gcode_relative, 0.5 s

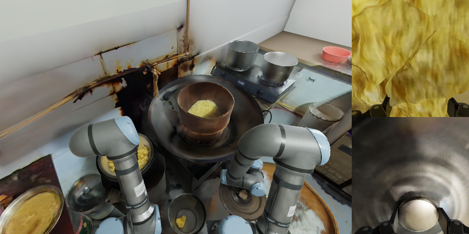R 258 -455 608, -21 2 -98, -8 -100 0, 62. L 526 281 676, -9 -1 -100, 98 16 -9, 74. Camera -101 -38 1747, 69 1 -72, -1 -100 -3

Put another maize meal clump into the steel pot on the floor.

T1 G91 G1 X0.0 Y0.0 Z0.0 A0.0 B0.0 C0.0 S44.6
T2 G91 G1 X0.0 Y0.0 Z0.0 A0.0 B0.0 C0.0 S68.6
